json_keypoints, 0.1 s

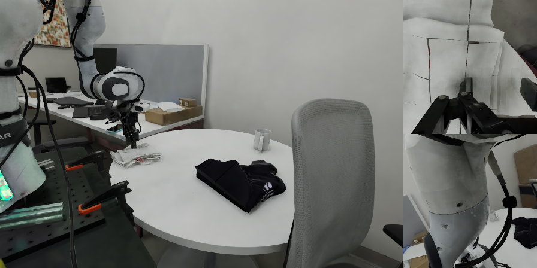R 387 334 29, 0 0 -100, -2 100 0, 58. Camera 85 -523 399, 61 72 -33, 78 -63 6
{"arm": {"points": [387.3, 334.2, 148.9, 387.7, 294.9, 29.0, 386.4, 373.0, 28.8]}}

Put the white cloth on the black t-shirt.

{"arm": {"points": [387.6, 334.0, 149.0, 387.7, 314.8, 29.1, 387.1, 352.6, 29.0]}}
